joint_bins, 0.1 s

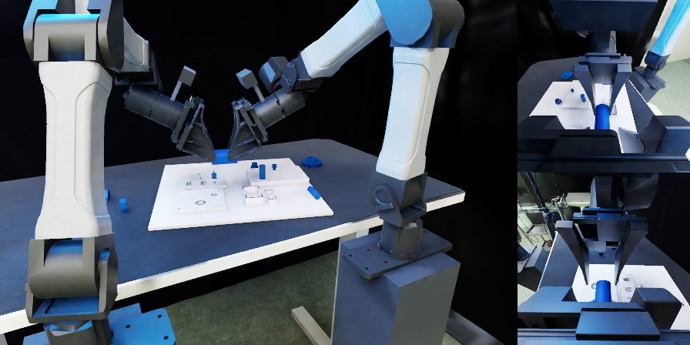R joints 11 88 55 -17 -52 -44, 325 -68 113, 24 85 -47, 96 -26 1, 29. L joints -22 116 94 -58 62 78, 336 -19 122, -24 -85 -47, -96 27 1, 57. Camera -364 195 344, 85 -40 -35, -43 -90 -1

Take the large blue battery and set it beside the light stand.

128 128 128 128 128 128 0 127 128 126 132 128 126 196
